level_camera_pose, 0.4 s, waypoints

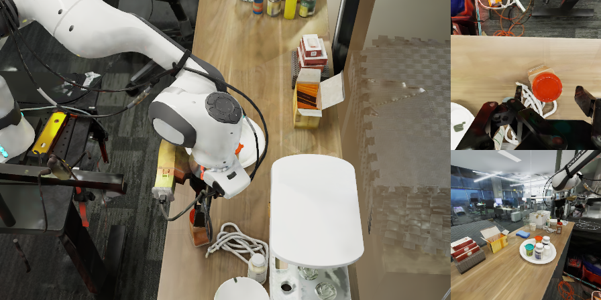R -60 1022 661, -17 99 1, 5 0 100, 66. Camera 1147, 0 77 63, 100 0 0
R485755415483599501505500600066

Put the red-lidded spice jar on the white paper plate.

R486762415482598502505499600066
